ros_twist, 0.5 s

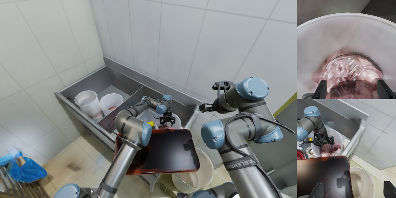R 372 -368 777, 45 -1 -89, -1 -100 1, 88. L 625 -209 223, -34 -8 -94, -7 100 -6, 76. Camera -84 -68 1323, 69 4 -72, 5 -100 0

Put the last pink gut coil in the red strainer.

right_twist: {linear: {x: 0.000, y: 0.000, z: 0.000}, angular: {x: 0.00, y: 0.00, z: 0.00}}
right_gripper: {position: 0.088}
left_twist: {linear: {x: -0.003, y: -0.043, z: -0.183}, angular: {x: 0.00, y: 0.05, z: 0.10}}
left_gripper: {position: 0.076}
